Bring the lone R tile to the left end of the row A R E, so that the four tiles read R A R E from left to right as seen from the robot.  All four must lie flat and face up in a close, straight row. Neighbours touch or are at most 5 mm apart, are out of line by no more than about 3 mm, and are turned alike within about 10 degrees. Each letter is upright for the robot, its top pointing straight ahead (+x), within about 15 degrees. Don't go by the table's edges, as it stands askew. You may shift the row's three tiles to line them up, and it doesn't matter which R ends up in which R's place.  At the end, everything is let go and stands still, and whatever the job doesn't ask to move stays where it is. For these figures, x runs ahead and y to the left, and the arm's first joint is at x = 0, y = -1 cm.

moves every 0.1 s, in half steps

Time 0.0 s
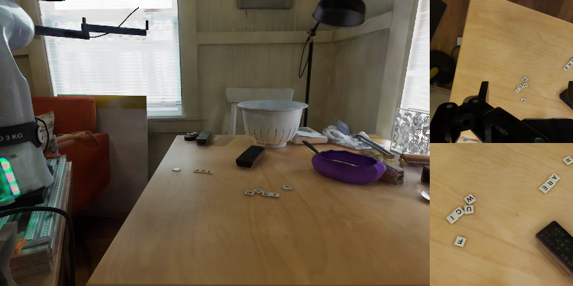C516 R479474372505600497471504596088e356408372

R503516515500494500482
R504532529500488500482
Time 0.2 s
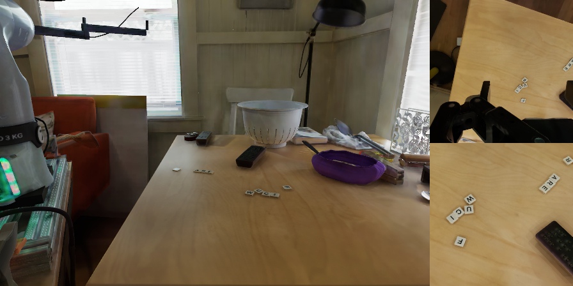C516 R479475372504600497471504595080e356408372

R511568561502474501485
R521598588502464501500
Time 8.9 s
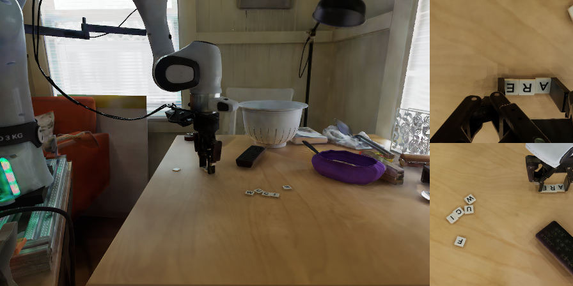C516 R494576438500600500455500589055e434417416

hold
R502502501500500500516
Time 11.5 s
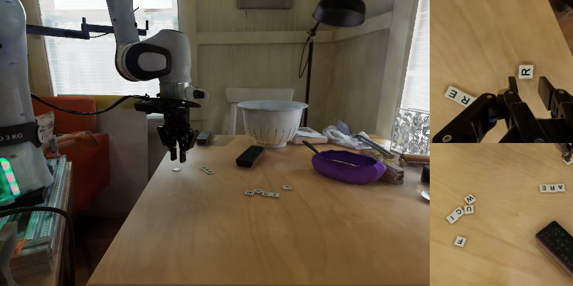C516 R473568440499600500415499552031e422408409

hold
hold
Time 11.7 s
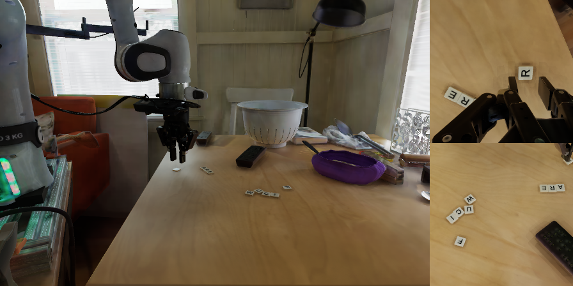C516 R472569440499600500414499552031e422408409

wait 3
R499504502
R499510502
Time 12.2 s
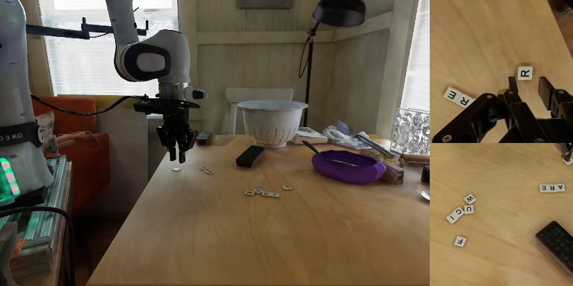C516 R472569440499600500414499552031e422408409

R497516500
R498522499
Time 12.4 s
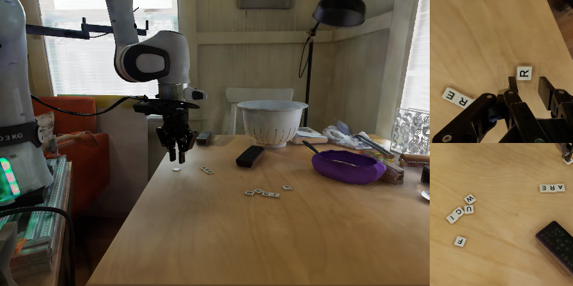C516 R472569441499600501414499552031e423408410

R498524499
R500524497
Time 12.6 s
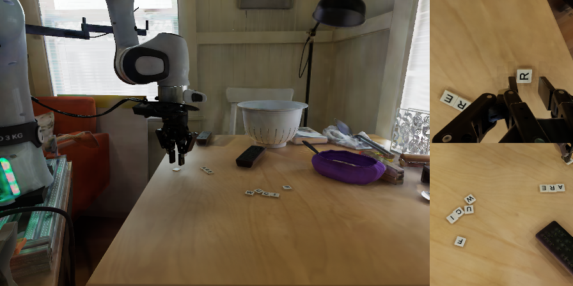C516 R472571440499600501414499552031e424409410

R500524500
R502524501
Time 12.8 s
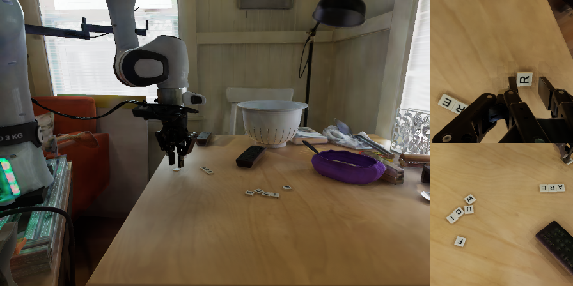C516 R471572440499600500414499552031e425410411

R503524503
R506518502
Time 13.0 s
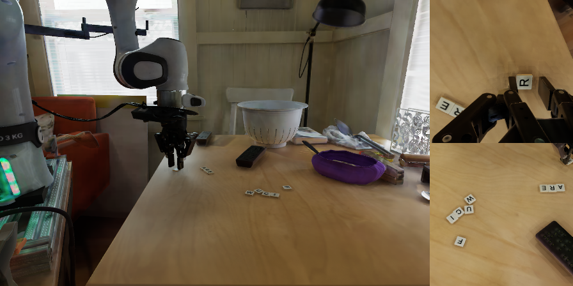C516 R471574440499600500414499552031e426410412

R507514504
R509508505
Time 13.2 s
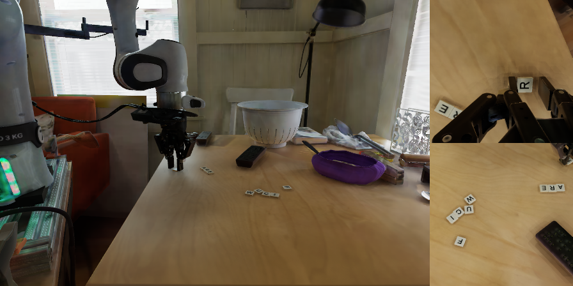C516 R471574439499600500414499552031e427411412

R509504508
R509504508
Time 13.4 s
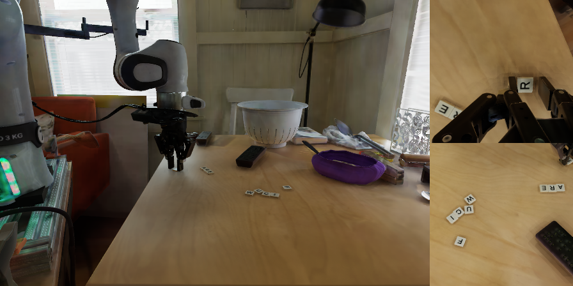C516 R471575440499600500414499552031e427411413

R508504506
R506504505
